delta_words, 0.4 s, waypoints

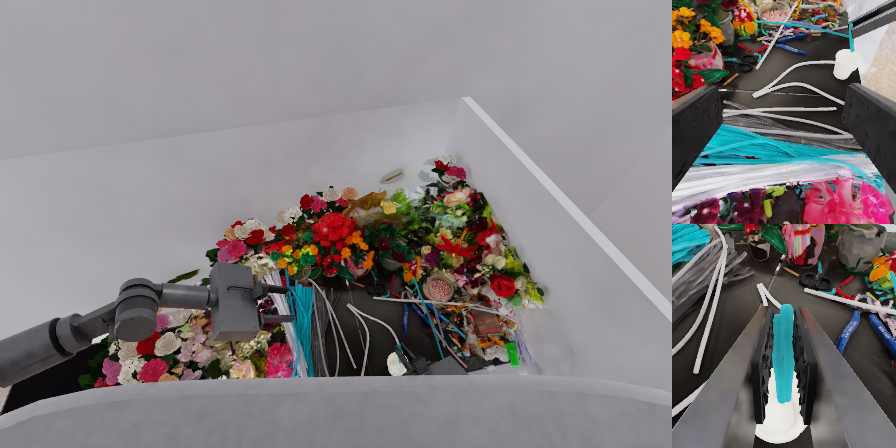R 152 842 280, -35 46 82, 92 0 40, 10. L -135 716 350, 76 61 22, 27 0 -96, 68. Base. Camera 971, -1 77 64, 100 2 0

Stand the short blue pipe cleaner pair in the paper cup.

R down 33 away 1 tipaway 0 close 6 L right 0 tipaway 0 close 1 B500500499
